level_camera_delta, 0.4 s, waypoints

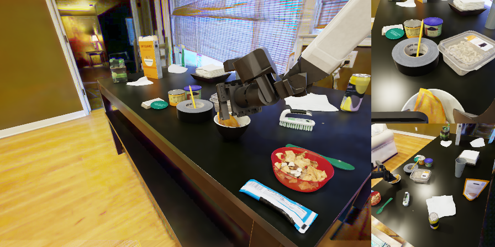R 131 242 523, -25 40 88, 96 -3 28, 68. Camera 324, -3 45 89, 100 6 0

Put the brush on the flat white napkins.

R635442515479457491499
